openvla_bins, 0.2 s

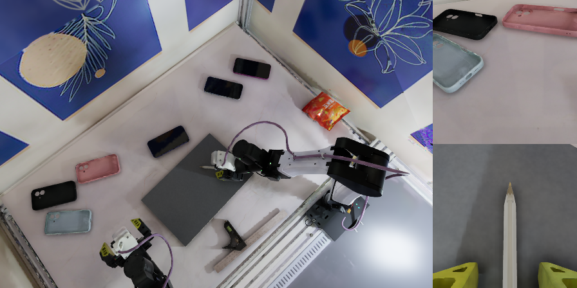R 10 85 989, -73 16 67, 6 -95 29, 33. L -298 279 872, -67 -49 55, 72 -61 33, 93. Camera 999, 0 -29 -96

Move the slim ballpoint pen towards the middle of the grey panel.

129 128 128 128 128 128 90 128 128 128 128 128 128 255
